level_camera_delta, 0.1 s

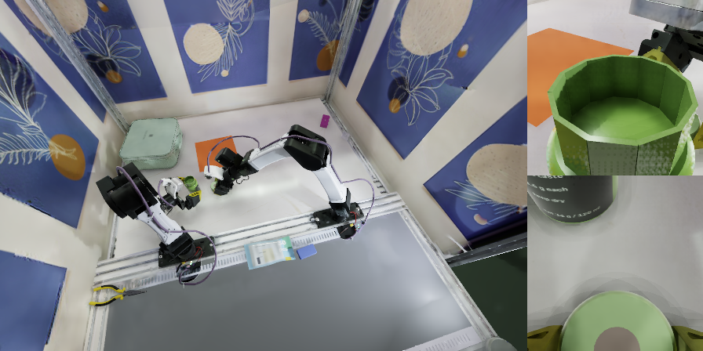R -204 806 492, -66 75 -3, -4 0 100, 46. L -293 760 464, 64 17 75, 76 -2 -65, 88. Camera 813, 1 83 56, 100 -1 0

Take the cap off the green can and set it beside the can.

R502504499500500499456 L499496501502501501501
